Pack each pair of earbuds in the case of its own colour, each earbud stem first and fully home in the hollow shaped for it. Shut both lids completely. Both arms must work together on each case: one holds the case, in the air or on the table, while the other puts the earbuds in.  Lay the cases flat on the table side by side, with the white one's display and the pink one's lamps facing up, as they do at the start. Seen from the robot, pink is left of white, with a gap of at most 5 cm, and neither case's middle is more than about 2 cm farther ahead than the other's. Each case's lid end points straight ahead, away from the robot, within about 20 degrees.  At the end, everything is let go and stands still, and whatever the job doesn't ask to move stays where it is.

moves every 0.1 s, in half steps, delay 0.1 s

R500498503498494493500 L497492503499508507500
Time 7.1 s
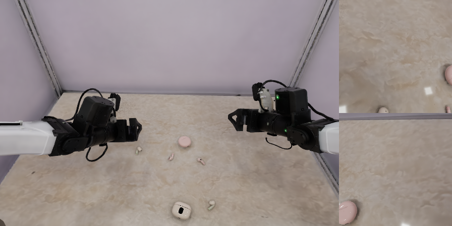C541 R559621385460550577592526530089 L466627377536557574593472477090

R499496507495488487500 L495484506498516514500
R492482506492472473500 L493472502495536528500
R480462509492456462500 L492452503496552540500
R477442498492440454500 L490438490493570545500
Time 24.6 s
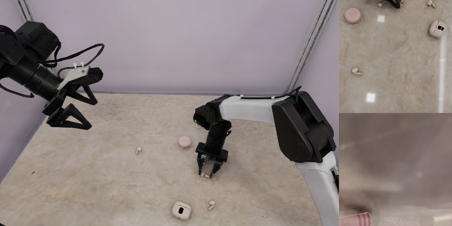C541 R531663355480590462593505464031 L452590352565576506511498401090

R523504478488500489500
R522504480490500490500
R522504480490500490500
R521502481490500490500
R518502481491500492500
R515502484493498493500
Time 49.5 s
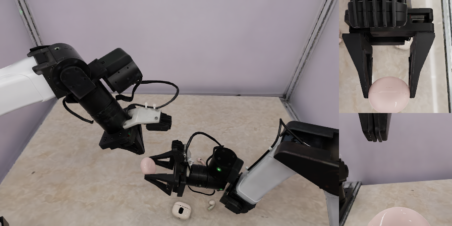C541 R485620333401488509508504600049 L484601331545589496493500400000

R513464477507496510490
R512464478507496510490
R512464478507496510490
R509466481506498511490
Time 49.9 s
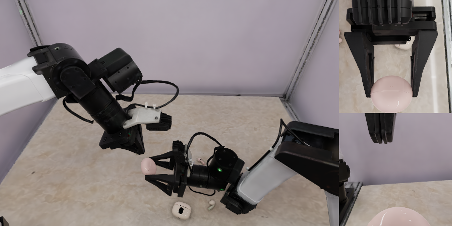C541 R486619332401486508508503600049 L484601331545589496493500400000

R505476486504498507490
R503490491
hold
hold
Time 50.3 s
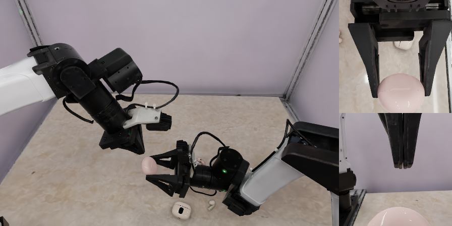C541 R486615329402483506506501600049 L484601331545589496493500400000

R500504503
R500506503
R500506503
R500506503
R500506503
R500506503
R500504503
R500504503
R500504503
R500504503
R499504501
R499504501
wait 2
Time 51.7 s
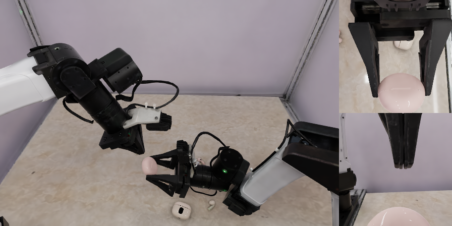C541 R486615329402483506506501600049 L484601331545589496493500400000

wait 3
L511512497500500506500
L525522494502500510500
L529544489502498516500
L524564489502496521500
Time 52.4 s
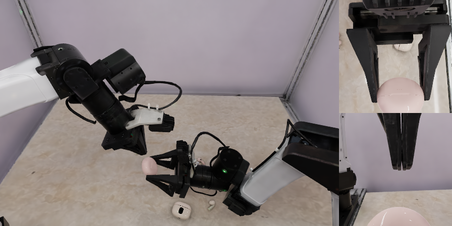C541 R486616329402483506506501600049 L487603330543590496491500400000

L503552500500494514500
L486534512500494506500
L476524513500494503500
L475516512
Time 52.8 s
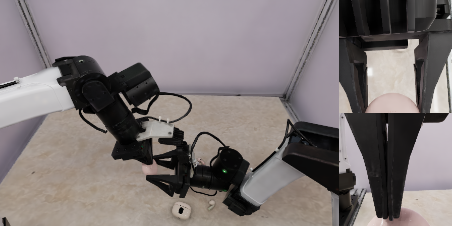C541 R486616329402484506506501600049 L488609329539592496491499400000

L466508504500496503500
R500494500 L455506496497498506500
R500492500 L459502497499498504500
R500492500 L466502501501498501500
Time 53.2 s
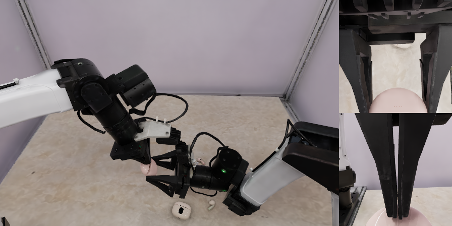C541 R486617330401485506506502600049 L486610330539592496492499400000

R500492500 L460504496499500504500
R500494500 L454506490497500506500
R500494500 L466486495500500500500
L479464499503498494500
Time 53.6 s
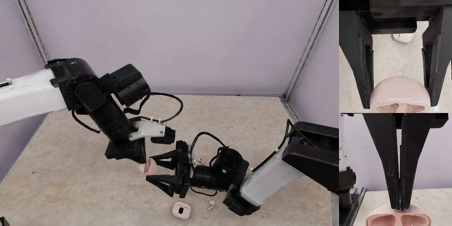C541 R486616329402484506506501600049 L484610330539592497493500400000

L490448499502498486500
L494436497502498477500
L493446496499500480500
L491458495498500484500
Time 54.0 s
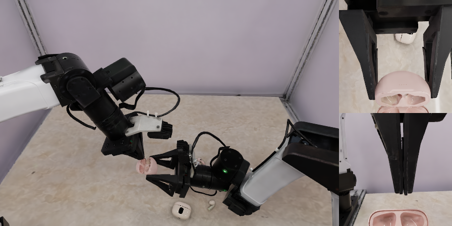C541 R486615329402483506506501600049 L483606331543590498493501400000

R499504501 L496472496500500489500
L497482494498500493500
L494486495500500494500
L494486495
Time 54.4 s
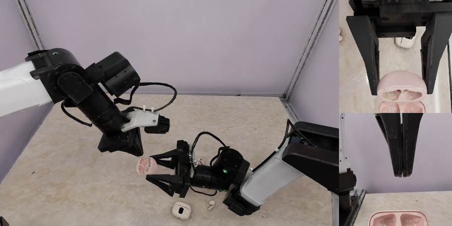C541 R486615329402483506506501600049 L483603331546589498494501400000

L496486496
L494488497
L496496499
hold
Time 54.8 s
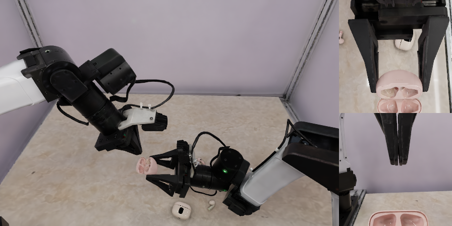C541 R486615329402483506506501600049 L482601330548588498494502400000

L500506500
L500506500
L500506500
L500508500
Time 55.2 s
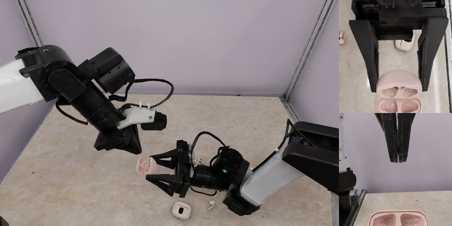C541 R486615329402483506506501600049 L482600330548587498494502400000

L500506500
L500506500
L500506500
L500506500
L500506500
L500506500
L500504500
hold
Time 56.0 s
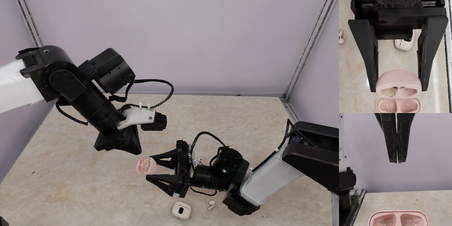C541 R486615330402483506506501600049 L482601330548588498494501400000

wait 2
L496488504501500499500
L490474507
L511494549501506490500
L535512591499512483500
L546544623496516477500
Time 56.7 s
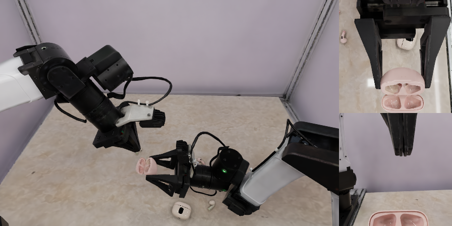C541 R486616330402483506506501600049 L482600335550587498494501400000

L554564633496522475500
L553568630502526466531
L555562629507528457531
L558564628514528450525
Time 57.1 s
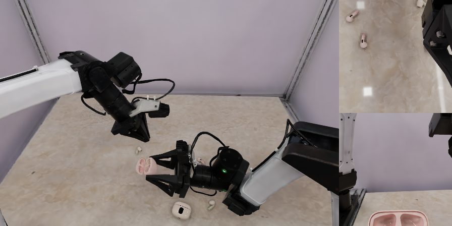C541 R486616330402483506506501600049 L486614354554584491490495401018

L559574627517528444500
L557592603515526443500
L552612576512526443500
L542626528500524453500
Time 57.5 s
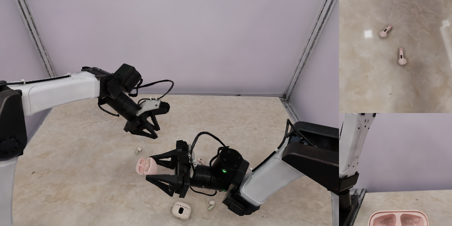C541 R486616330402483506506501600049 L491630372569571488482501402031

L538628500490522461500
L536592482491518472500
L537558475491512480500
L533518479497510486500
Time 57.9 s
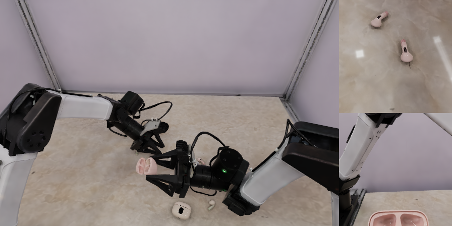C541 R486616330402483506506501600049 L494653373576561479476497403031

L529494484500508489500
L526492481497508492500
L521496481496506493500
L515496484494506495500
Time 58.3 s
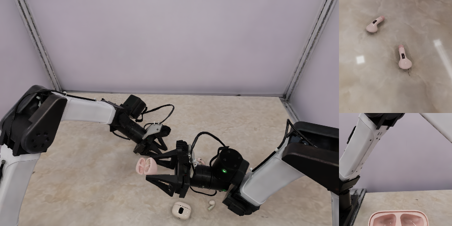C541 R486616330402483506506501600049 L497654371578559478473500404031

L512498487494504495500
L510498487493504496500
L510498487494504497500
L510500487494504497500
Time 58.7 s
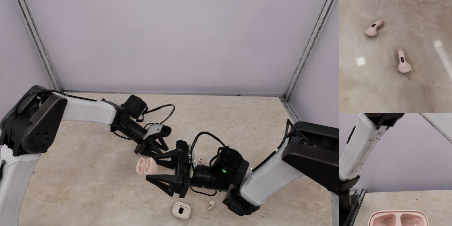C541 R486616330402483506506501600049 L497653371578558478472500404031

L508500488494504497500
L507500493
L503500497
L501496501
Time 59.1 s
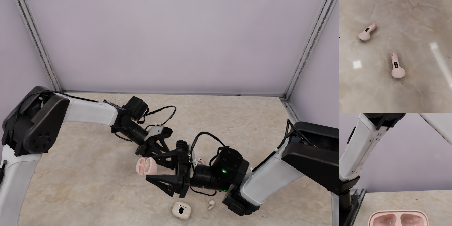C541 R486616330402483506506501600049 L498654369578557475471498404031

L502492504
L502492504
L500494503
hold
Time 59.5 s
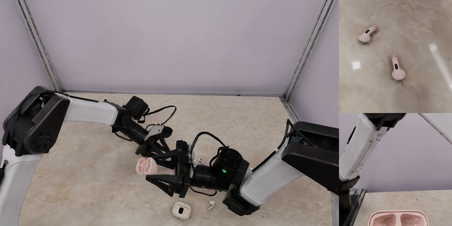C541 R486616330402483506506501600049 L499653370579557475470498404031

hold
hold
hold
L510506498501496501500
L521514495501494501500
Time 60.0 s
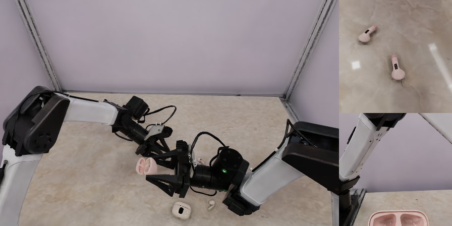C541 R486616330402483506506501600049 L498653369578557474471498404031

L543524486501490501500
L560536477504486501500
L562546478503484503500
L559548490506484503500
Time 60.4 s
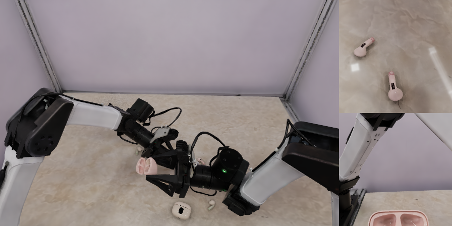C541 R486616330402483506506501600049 L505655366579555475472496404031

L546538510507484501500
L535534519508486500500
L519534518507488501500
L510534515507492504500
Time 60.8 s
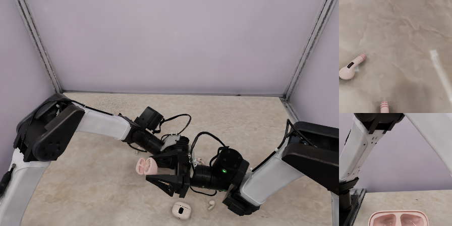C541 R486616330402483506506501600049 L512659363580555477475496403031

L506532511507494504500
L505530510507494504500
L503524511509494503500
L505518513510494501500
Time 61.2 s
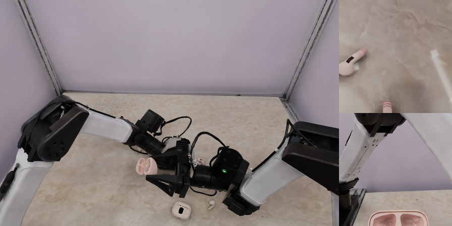C541 R486616330402483506506501600049 L513662363580556478477495403031

L502516513509496503500
L500518508509496503500
L500518508507496504500
L500518508507496504500
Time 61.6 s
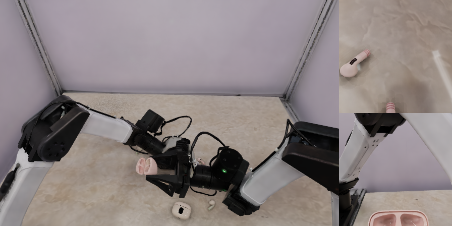C541 R486616330402483506506501600049 L513662364581555479477496403031

L499516507506496503500
L499514504
L496514502
L493514499
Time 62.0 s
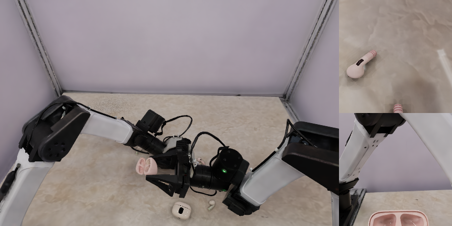C541 R486616330402483506506501600049 L514662365581556482478500402031

L494514497
L493514496
L493512496496500504500
L493512496496500504500
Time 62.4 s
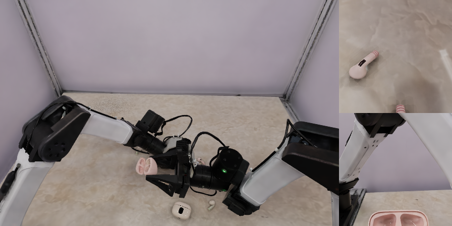C541 R486616330402483506506501600049 L514662365581555482478500402031

L490508499496498504500
L487504502496498504500
L487500502496498504500
L487496502496498504500
L490496499
L490496499
L490496499
L490496499
L490496499
L492496500
L492496500
L492496500
L492496500
L492496500
L492496500
L492496500
L492496500
L492496500
L492498500
L492496500
L493496499
L492496500
L492498500497498503495
L492496500497498503495
L492498500497498503492
L494498497497500503492
L494498497497500503492
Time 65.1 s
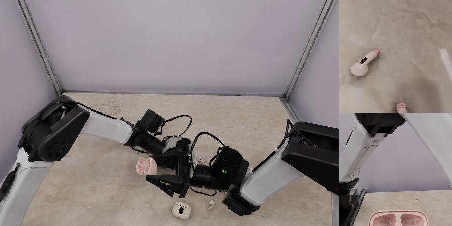C541 R486616330402483506506501600049 L514662366581556483479500402023

L496496496499500501492
L497496494499500501492
L498498493499500501493
L498498493499502501495
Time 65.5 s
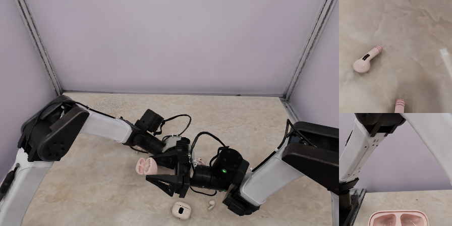C541 R486616330402483506506501600049 L513662366581557483480500402014

L500498494
L501496496
L503498497499502499506
L504498498
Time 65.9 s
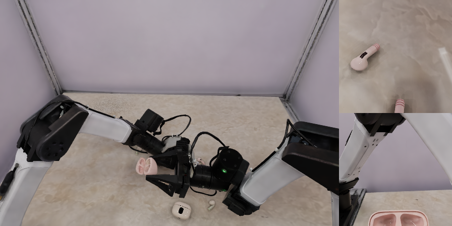C541 R486616330402483506506501600049 L513662366580557483480499402013

L503498500
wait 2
L503498500
L504498498
L503498500
L504498501
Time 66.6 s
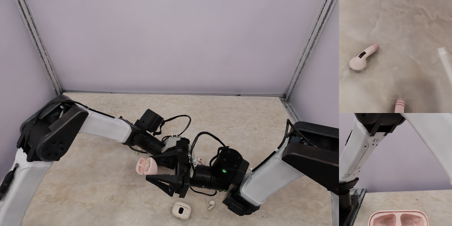C541 R486616330402483506506501600049 L512662365580557482479498402013

L503498503
L504498501
L503498503
L503498503
L502476504
L502454504503500500500
L500422506500498503500
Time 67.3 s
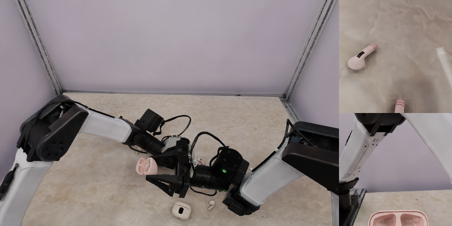C541 R486616330402483506506501600049 L512662365580558481479496402013

L499390510499494504500
L491346524496488510500
L487308537496482513500
L473282535493476516500
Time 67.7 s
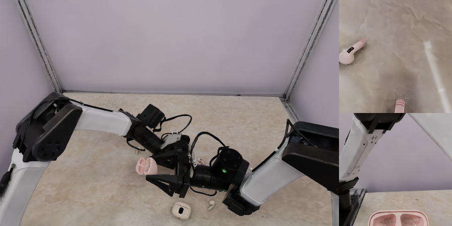C541 R486616330402483506506501600049 L510656363574563477481486403013

L451282523489472520500
L430304487482470527500
L424322458478472532500
L414344428477472536500
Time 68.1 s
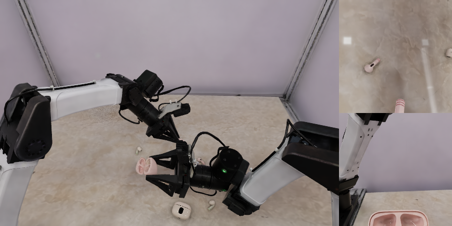C541 R486616330402483506506501600049 L504625365568570479495477403013

L412352409478470535500
L408370394483468536500
L410378380484468534500
L413396374490468534500
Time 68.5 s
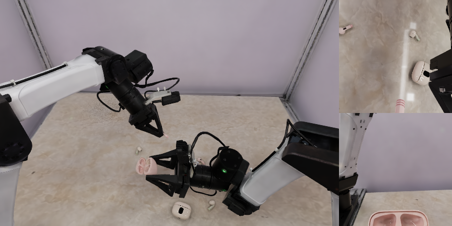C541 R486616330402483506506501600049 L493611354558578477510465407013

L407418374490466534500
L420454389495464531500
L435484406499464527500
L466512446502470518500
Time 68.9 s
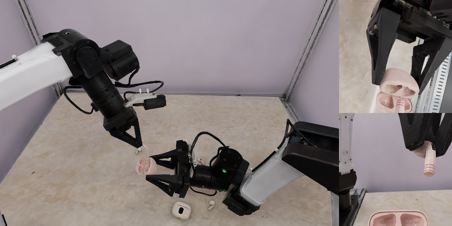C541 R486616330402483506506501600049 L479599331544587477529462412013

L491528478503478511500
L507520504507484501500
L516508515510490495500
L522492518515494490500
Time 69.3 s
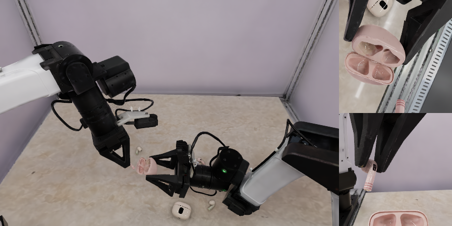C541 R486616330402483506506501600049 L475605325536590475540461417013

L523484513515498487500
L523484513515498487500
L520484516515498487500
L519484518515498487500
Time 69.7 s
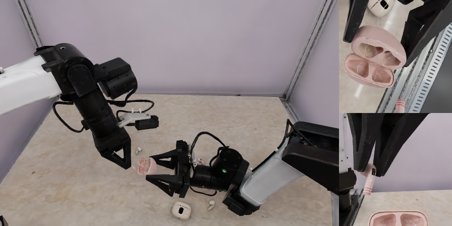C541 R486616330402483506506501600049 L476605324536590475540461417013

L519484518515498487500
L519484518515498487500
L516484515514498488500
L513486512511498491500
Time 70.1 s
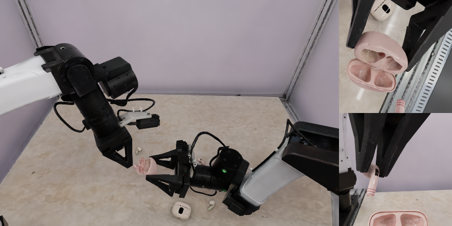C541 R486616330402483506506501600049 L477605325537590478539463416013

L507488507507498493500
L504494504
hold
hold
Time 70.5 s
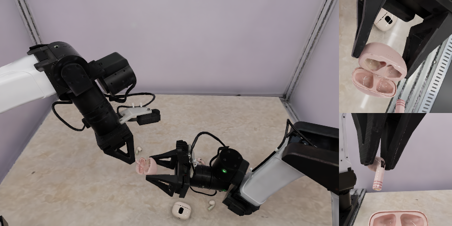C541 R486616330402483506506501600049 L478603326541589482539465415013

hold
hold
L506512500504496501500
L510520501507492501500
L517526502511488500500
